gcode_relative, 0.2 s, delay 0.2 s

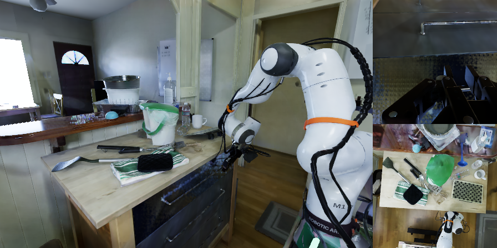R 486 -229 -130, 38 13 -92, -7 99 11, 25. Camera -3 635 403, 66 -71 -26, -73 -68 0

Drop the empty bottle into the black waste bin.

G91 G1 X-14.5 Y-3.4 Z25.3 A-1.9 B-0.1 C3.3 S25.8
